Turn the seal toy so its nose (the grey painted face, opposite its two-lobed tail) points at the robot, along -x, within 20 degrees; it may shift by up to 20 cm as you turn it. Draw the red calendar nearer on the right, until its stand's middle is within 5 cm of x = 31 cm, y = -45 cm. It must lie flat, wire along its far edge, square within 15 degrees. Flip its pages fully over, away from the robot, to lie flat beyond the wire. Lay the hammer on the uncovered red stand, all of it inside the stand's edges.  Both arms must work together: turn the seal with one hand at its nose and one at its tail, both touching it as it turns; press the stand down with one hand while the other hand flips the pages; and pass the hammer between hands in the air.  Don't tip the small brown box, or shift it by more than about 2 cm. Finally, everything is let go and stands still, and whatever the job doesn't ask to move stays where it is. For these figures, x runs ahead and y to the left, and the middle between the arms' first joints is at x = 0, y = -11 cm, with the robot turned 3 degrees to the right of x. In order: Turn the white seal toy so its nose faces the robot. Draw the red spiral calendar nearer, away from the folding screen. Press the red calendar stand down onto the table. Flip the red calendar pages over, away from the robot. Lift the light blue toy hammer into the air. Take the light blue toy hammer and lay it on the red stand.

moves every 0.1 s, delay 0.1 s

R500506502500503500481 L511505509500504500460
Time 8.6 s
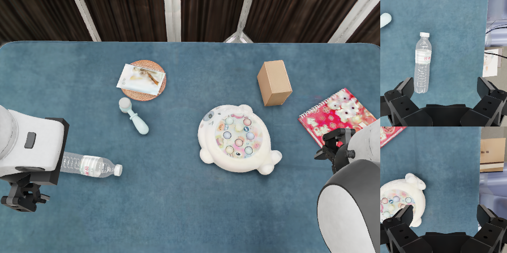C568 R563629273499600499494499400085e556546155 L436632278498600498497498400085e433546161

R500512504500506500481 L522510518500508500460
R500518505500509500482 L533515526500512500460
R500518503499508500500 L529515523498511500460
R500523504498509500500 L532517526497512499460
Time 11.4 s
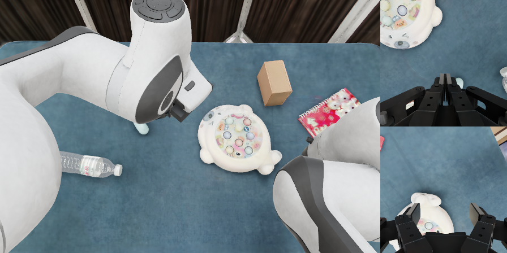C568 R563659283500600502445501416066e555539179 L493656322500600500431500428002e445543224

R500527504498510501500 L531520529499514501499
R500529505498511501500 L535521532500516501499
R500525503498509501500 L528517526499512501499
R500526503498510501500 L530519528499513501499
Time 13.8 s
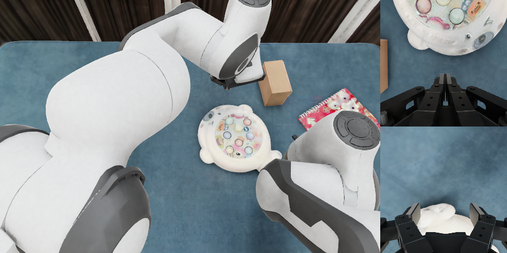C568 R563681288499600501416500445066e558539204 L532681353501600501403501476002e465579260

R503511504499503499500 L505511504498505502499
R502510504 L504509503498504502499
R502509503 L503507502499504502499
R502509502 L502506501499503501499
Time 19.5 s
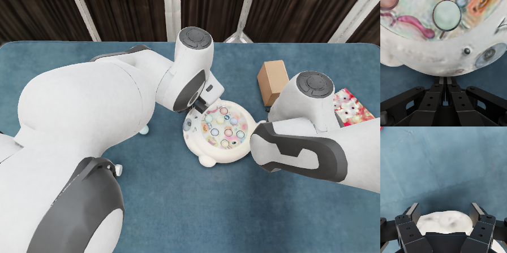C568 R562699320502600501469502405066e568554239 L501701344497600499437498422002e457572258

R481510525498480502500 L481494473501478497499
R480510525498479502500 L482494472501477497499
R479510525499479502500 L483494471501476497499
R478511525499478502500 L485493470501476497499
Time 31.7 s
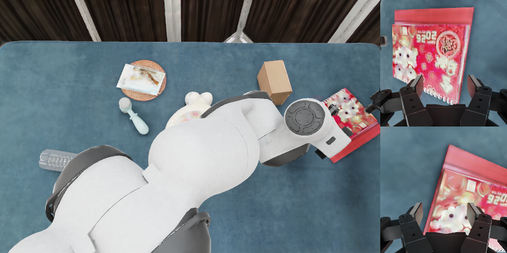C568 R645693345479597485437475427059e601595256 L599690325550582527436556447060e483591255

L501504503
L501502499
R498500501 L501499497
R498500501 L500498497
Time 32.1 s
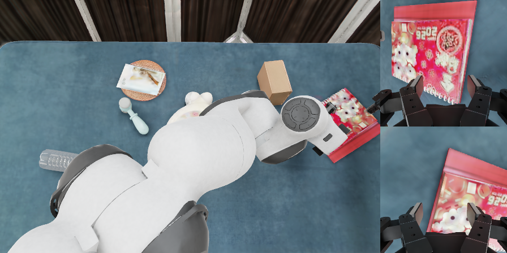C568 R646693345479597485436475428059e601595256 L599692327551582526436556447060e482593256

L499498498
L498498498
L498499499
L498499499
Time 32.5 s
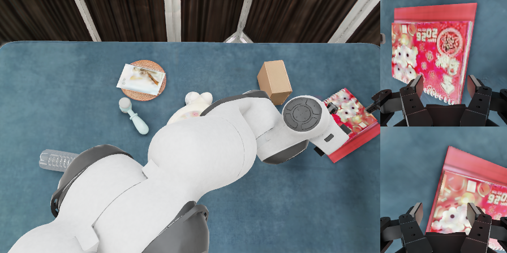C568 R646693345479597486436475427059e601595256 L599692326551582526436556447060e483593256

L498498499
L498498499
L498498499
R499505500500498500500 L499503497
R497510500500497500500 L500508496
R496514500500497500500 L501513497
R497517500500497500500 L501517499
R499516499500497499500 L502518501
R499514499500497499500 L503519502
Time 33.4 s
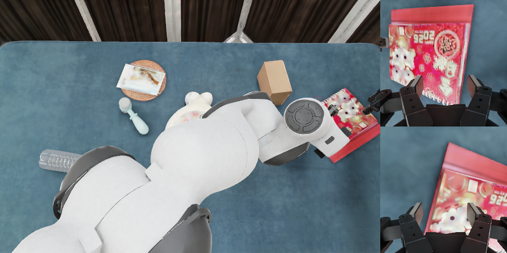C568 R644698345477596485436474427059e601596257 L599694325550583526435555448060e483594256

R498510498500497499500 L505517505
R496507497501497499500 L508514507
R495504496501497499500 L512511510
R493503494501497499500 L514510511
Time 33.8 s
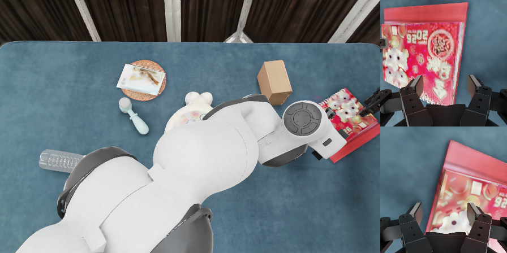C568 R644700345477596485436474427059e601598257 L599696325549583525435554448060e484596256

R490501491500497499500 L515510512
R487499488500497499500 L516510512
R487498487499497499500 L514510510
R488498487499497499500 L511509508
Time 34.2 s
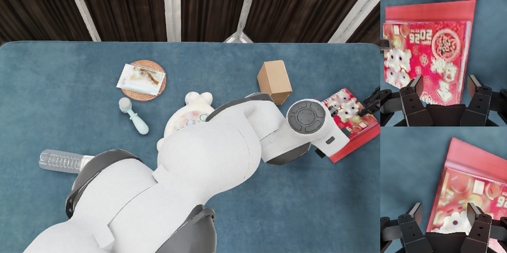C568 R643701345478597486436475427059e601597257 L602697327549583526435555448060e485598256

R488499487499497499500 L507508505
R490499486 L504508503
R489499485 L502507501
R489499483499498499500 L501506500
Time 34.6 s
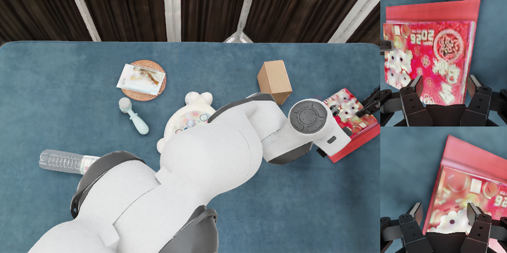C568 R642701345478597487436475427059e601595256 L603697327549583526435555448060e486600256

R488498480498499499500 L499506498
R487498478 L497506496
R486498476498500500500 L494506493
R486498475 L492506491
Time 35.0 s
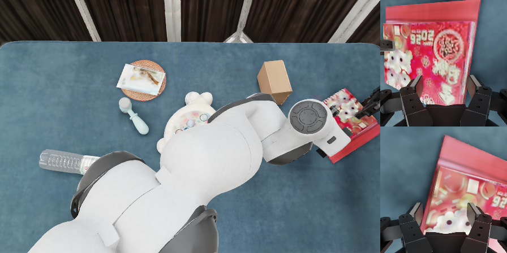C568 R641701344479597487436476427059e600592256 L603698326549583525434554448060e486600256

R485498473498502500500 L491504490
R485498472 L489502488500500498500
R484498469498502501500 L487502487
R483498468497502501500 L486503486
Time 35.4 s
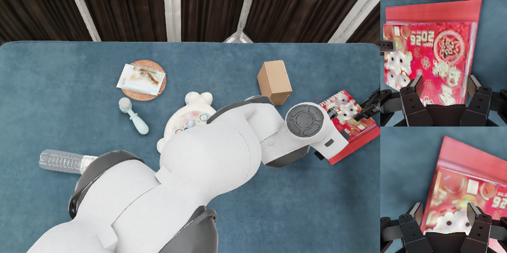C568 R639701341479597488435477427059e600588254 L602698325550583526434555449060e486598256

R483498467497503501500 L485503486
R482498467497503501500 L485503486
R482498466498503501500 L484503486
R482498466498503501500 L484503486
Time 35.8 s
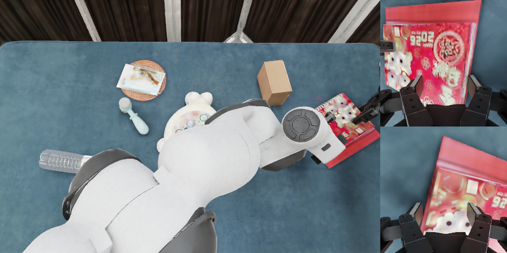C568 R637701338479597488433477429060e599584253 L599698322550583526434556450060e485595255

R482498465498503501500 L484503486
R483498464497503501500 L484503485499498498500
R483498464497503501500 L484503485499497498500
R483498464497503501500 L484503485499497498500
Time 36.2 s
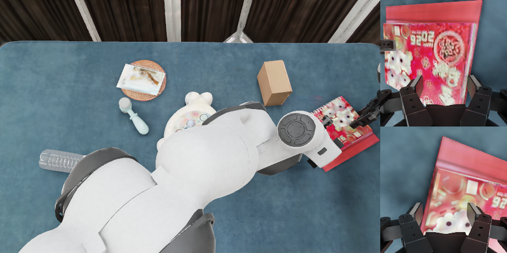C568 R635701335478597489432477431060e598580251 L597698320551582526434556451060e484592255

R482498464497503501500 L484503485498497499500
R482498464498503501500 L485503484
R482498464498503501500 L485503484
R483498464498503500500 L485503484
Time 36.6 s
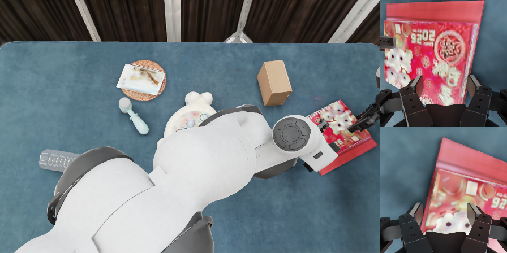C568 R633701331478597489430476433060e597577249 L594698317550583525433556450060e483589254

R483498463497503500500 L485502484
R483498463497503500500 L485502484
R483497463498503501500 L486502483499498498500
R483497463498504501500 L486502483
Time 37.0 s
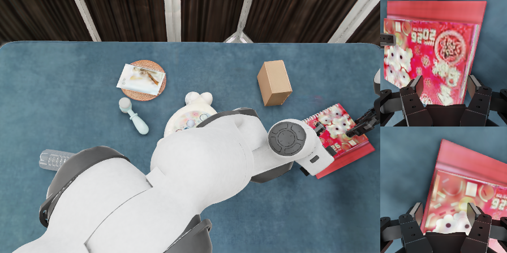C568 R631701328478597489428476434059e596574247 L592698315550583525434555450060e483587253

R483497463498504501500 L486502483
R483497463498504500500 L486502483
R482498463498504500500 L486502483
R482497463498504500500 L486503483
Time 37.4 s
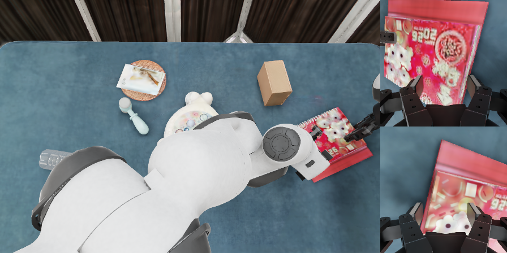C568 R629701323477597490426476437060e595570245 L589698312551582525434556450060e482584252

R482497462498504501500 L486502483
R482497462498504501500 L486502482
R482497462498504501500 L486502482499499499500
R482497462498504500500 L486502482
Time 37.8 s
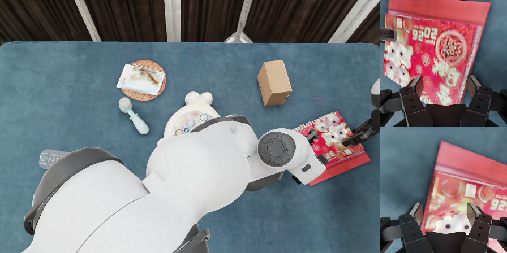C568 R626701319476597491424476440059e594567243 L586698310550583525433556451060e482582251

R482497461498504500500 L486502482
R482497461498504500500 L487502482
R482497461498504501500 L487502482498499499500
R482497461498505501500 L487502482
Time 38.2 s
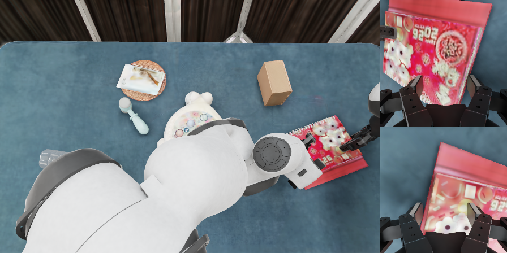C568 R625701315476597492422476442059e593565241 L583698307550583525433556451060e481580250

R482497461498505501500 L487502482498500499500
R481497461498505500500 L487502482
R482498461498505500500 L486502482
R483499461499505500500 L485502482498501499500
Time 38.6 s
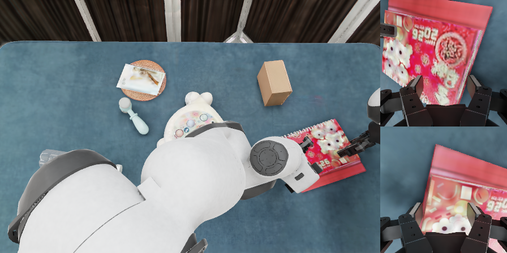C568 R622701310475597492419475446060e591562239 L581698304550583524432555451060e480578249

R483499461499505500500 L485502482
R483499461499505500500 L485502482
R483499460498505500500 L485502482
R483499460498505500500 L485502482499501499500
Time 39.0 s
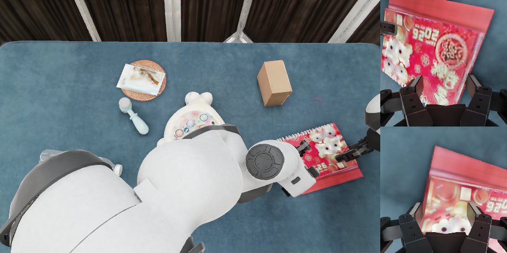C568 R619701306475597494417476450060e590559236 L579698302550583524432554452060e480576248

R482499460498505500500 L485502482
R482498460498505500500 L485502482499502499500
R482498460498505500500 L485502482
R482498460498505500500 L485502482
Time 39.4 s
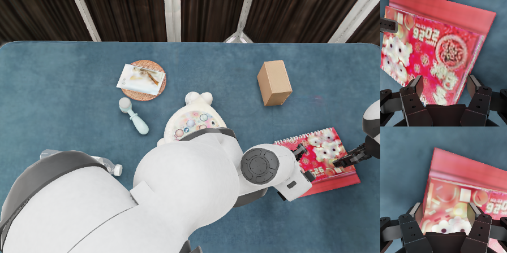C568 R617701302475597495415476453059e588557234 L576699299550584523431554452060e479574247

R482498460498505500500 L485502482498502499500
R482498460499505500500 L485502482
R482498461499505500500 L486502483499503499500
R483498462499505500500 L488502483
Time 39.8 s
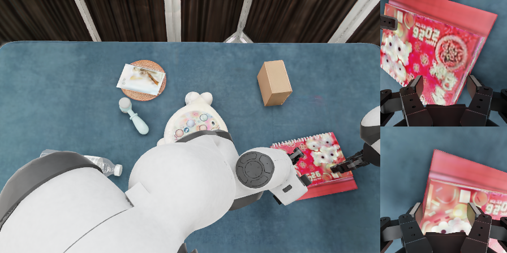C568 R615701297475597496413476457059e587555232 L573699297550584522430554453060e478573247

R484498464498504500500 L489501484499503499500
R485498466498504500500 L490501484500503499500
R485498468498503500500 L491501485500504499500
R486498468499503500500 L491501485500504499500
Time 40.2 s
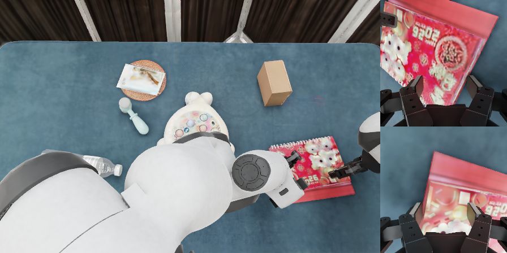C568 R613701294475597496412475460059e586553230 L572699295549584521429553454060e477572246

R486498470499503500500 L492501487500503499500
R488498472 L493501488
R489498474 L494501490
R489498476 L495501491
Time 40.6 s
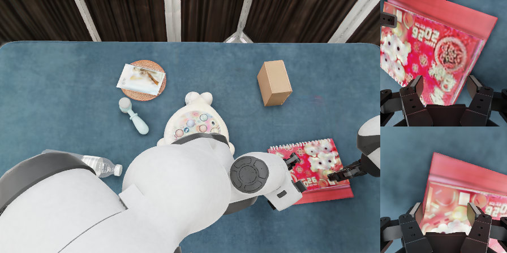C568 R612701292475597497411475462059e585552229 L571699294549584521428553456060e477571246

R490498477 L495501491
R490498478 L495501491
R490498479 L496501492
R491498482 L497501494
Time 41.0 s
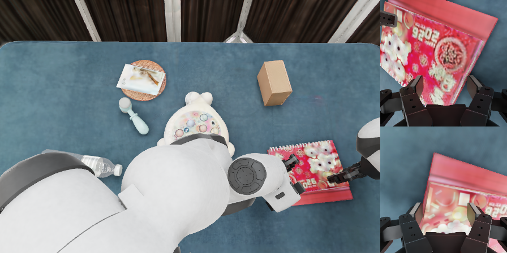C568 R611700290475597497411476462059e584551228 L570699293550584521428554457060e477571246

R493499487 L499500496
R495500493
R497502498 L503498501
R499502501 L504496502
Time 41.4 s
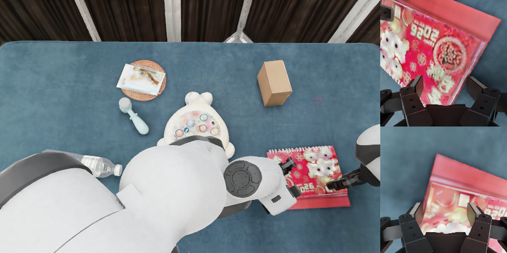C568 R609699286475597496410476463059e583550226 L568700291550584520427553457060e476570246

R499503503 L505496503
R499503503 L505496503
R499503503 L505496503
R499503503 L505496502
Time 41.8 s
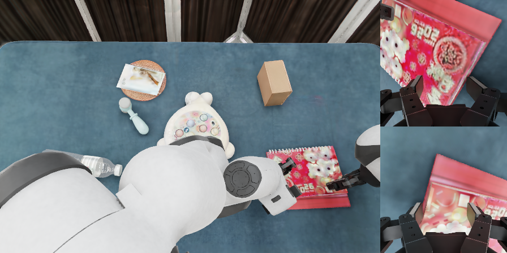C568 R610699286475597497410476463059e582549226 L568700291550584520428553456060e476570246

R499503502 L505497502
R499503502 L505497502
R499503502 L505498502
R498503502 L504499501
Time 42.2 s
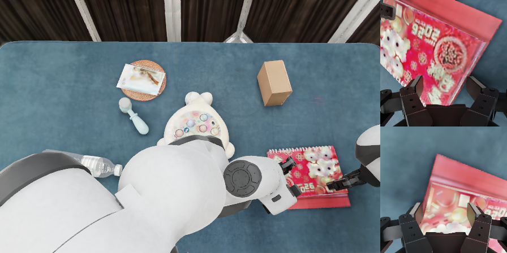C568 R610699286475597497410476463059e583549226 L568699291550584520428554456060e476570246

R498503502 L504499501
R498503501 L504500501
R498502501 L504500501
R498501501 L504500501
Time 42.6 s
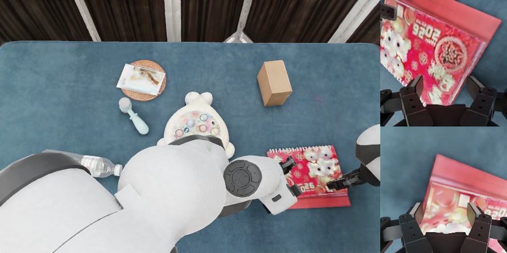C568 R610700286475597497410476463059e583550226 L568699292550584520428554456060e476570246

R497501500 L504500501
R497501500 L504500501
R497500500 L504500500
R497500500 L504500500
R495500494499501501500 L502500496500502500500
R493500488499502501500 L500500492
R491500482499503501500 L498500488500504501500
R489500476499503501500 L496501484500504501500
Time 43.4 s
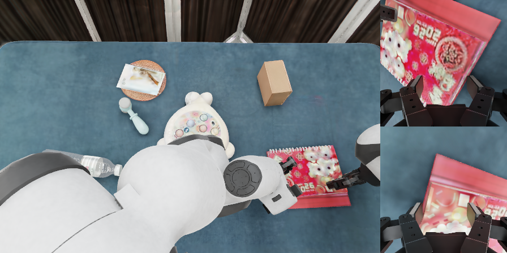C568 R610700286475597497410475464059e583550226 L568699291550584520427554457060e476570246

R486500471499504500500 L494501480500505501500
R484499466499504500500 L492502478500505501500
R483498463499504500500 L491502477500506501500
R482498461499504500500 L490503476500506502500
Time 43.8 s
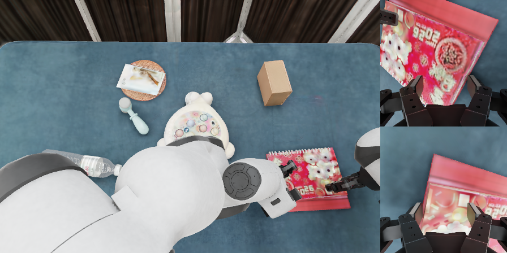C568 R609701283474597499409475468060e582549225 L567699288550584518426553460060e475569245

R483498460499504500500 L490503477500506502500
R483498460498504500500 L491502477500506501500
R483498460498504500500 L491502477500506501500
R483498460498504501500 L491502477501507501500
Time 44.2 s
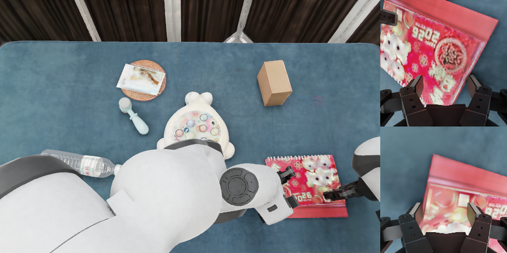C568 R606701277475597500407476472060e580547222 L565699284550585517424552462060e475567244

R482497461498504501500 L491502477501507501500
R482498461499504501500 L491502477501507501500
R485498467 L493502481501506501500
R487498473 L495502485501505501500
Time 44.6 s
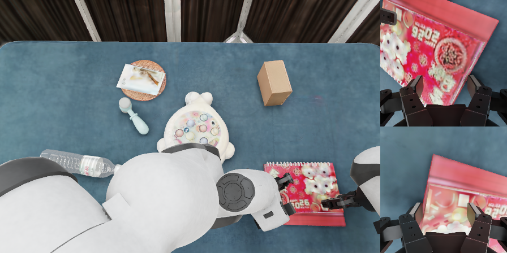C568 R604701271474597501406475476060e579546220 L563699280550585515422552465060e474566243

R495497478 L491500489500504501500
R503497482 L486498491500503500500
R508495484 L482496492
R512494484 L478494494
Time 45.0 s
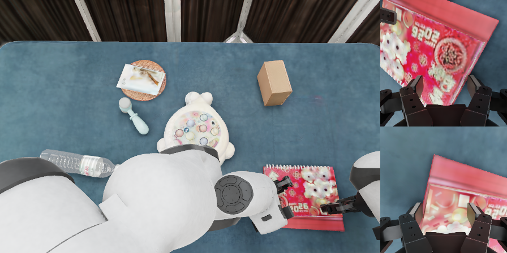C568 R603701269474596501406475476060e578545219 L563698279551585514422552467060e473565243

R514489485 L477485495
R517485486 L476477496
R517485485501493497500 L483482486500505503500
R518485485504486495500 L489491476500507505500
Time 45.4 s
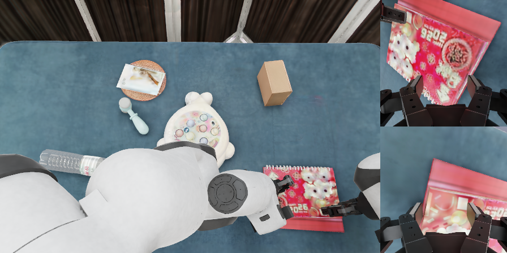C568 R604700267471596500407472475059e578545218 L563692279554583513423555469060e469563243

R517486484505480494500 L496501466499509506500
R516487482506478493500 L501508460498510507500
R515488481507477493500 L503511459498511507500
R516488480507477492500 L503512463498511506500
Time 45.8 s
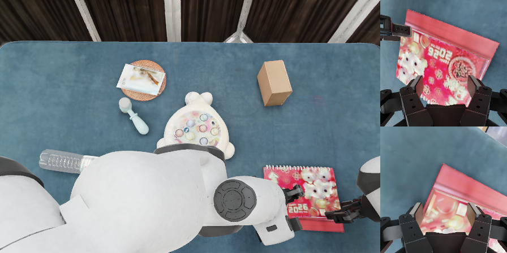C568 R604699265473596499414475455059e577544216 L567689268554584508419554475060e467561242

R516489481507478492500 L502512469498511505500
R516489482506480492500 L501513475499510505500
R515489484506483493500 L500514480499509505500
R515490487504489493500 L496516488499507504500
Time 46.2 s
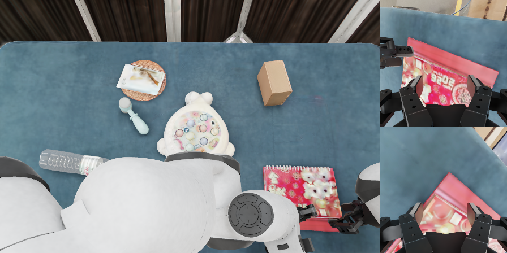C568 R605698262476597499426481436059e576543214 L571688259553585502417552481060e467560242

R515490488504491493500 L497517490499506504500
R515490488504492494500 L497518492499506504500
R515491489504493494500 L497518493500506504500
R514491489503493494500 L498518492500506504500
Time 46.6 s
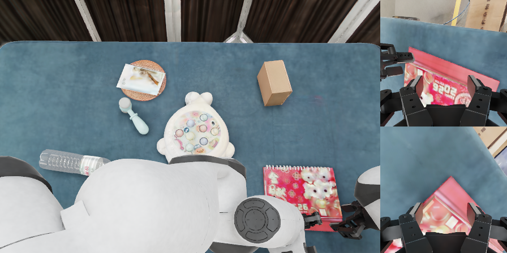C568 R605698261477597500432484429059e575542213 L573688255553585500416552484060e467560242

R514491489503494494500 L498518493499506504500
R514490490503494494500 L498518492499506504500
R514490490503494494500 L498518492499506504500
R514490490503496494500 L496518495499505503500
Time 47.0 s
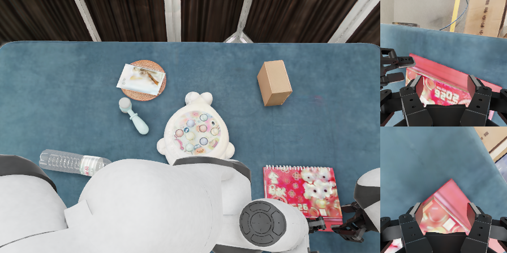C568 R605698261478597500436485425059e575542213 L574688253552585499415551486060e467561242

R514491491502498494500 L494518498500504503500
R514491491502499495500 L493518500500504503500
R514491492502499495500 L492517501500504503500
R514491492502499495500 L492517501500504503500
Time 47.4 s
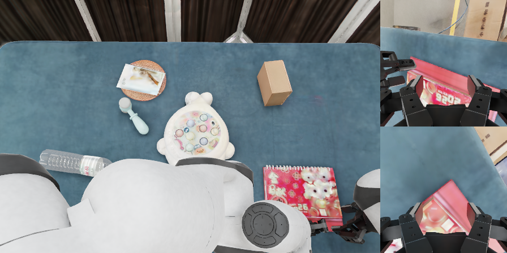C568 R606698260479598500438487423059e574542212 L575688252552585498415551487060e468561243

R512492492501500496500 L492518501500503503500
R507493494501500497500 L493516501499503503500
R503496497 L496512501
L498506501
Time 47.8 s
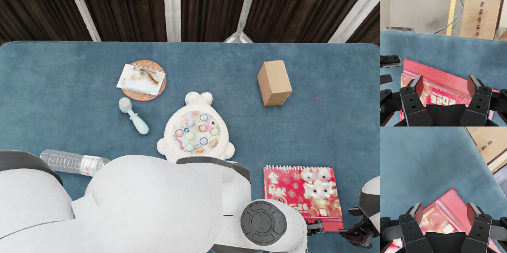C568 R609695258483598502437490423059e573541209 L573692252550587496414549489060e468563245

R499501501
R499503502 L501497499
R499503502 L501496498
R499503502 L500497499
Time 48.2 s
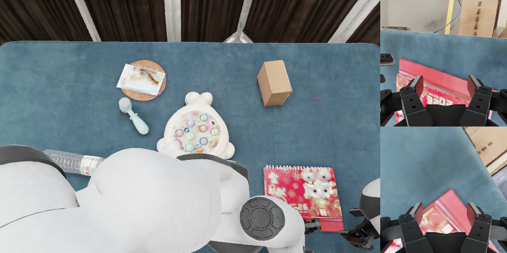C568 R609695258483599502438491422059e572541208 L573693252550587495413549490060e468564246

R499503502 L499498500
R499503502 L498498501
R499503502 L497498501
R499503502 L498498501
R500503502 L498498500
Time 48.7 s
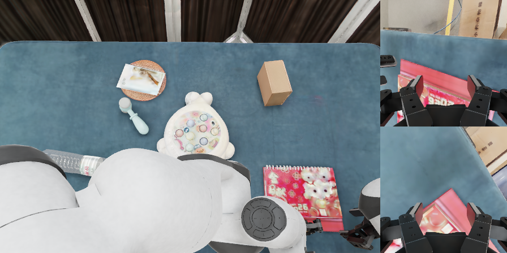C568 R609695258483599502438491422059e572541208 L573693252550587495413549490060e468564246

R500503502 L498498500
R500502502 L498498499
R500502502 L498498499
R501501503 L498498500
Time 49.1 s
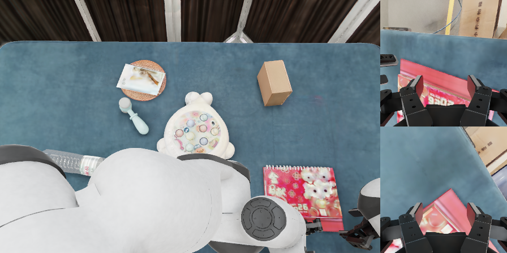C568 R608696257483598501438490423059e573541209 L573692252550587495413549490060e467564246

R501500503 L498499500
R502499503 L498499499
R502499502 L498500499
L498500498
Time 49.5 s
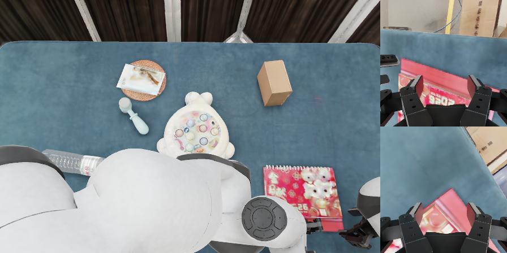C568 R609696258483599501437490423059e573541209 L573692253550587496413549490060e467564246

L498501498
L498501498
hold
hold
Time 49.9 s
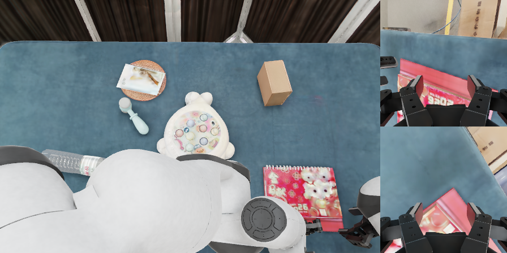C568 R609696258483599501437490423059e573541209 L573692252549587496413549490060e467564246

hold
hold
hold
R504500506 L505500506500498499460
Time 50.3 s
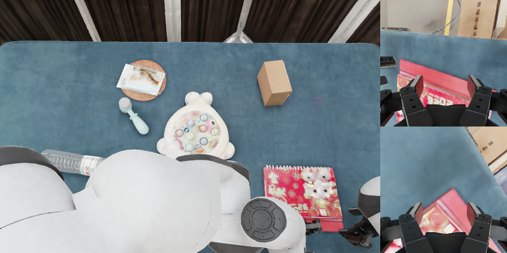C568 R609696258483599501437490423059e573541209 L573692252549587496413549490060e467563246

R508500512500498501500 L510500511500497500460
R508505512 L510505510501498499460
R506511509 L510510509501498499460
R503515504 L509516506500499500471
